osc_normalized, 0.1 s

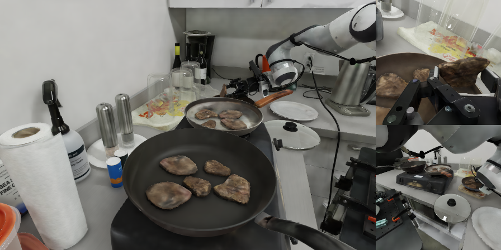R 777 -270 112, 73 62 -27, 68 -68 27, 68. Camera 257 649 481, 56 -68 -48, -77 -64 1

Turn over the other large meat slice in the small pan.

[0.001, -0.001, -0.018, 0.000, 0.000, 0.000, 0.36]
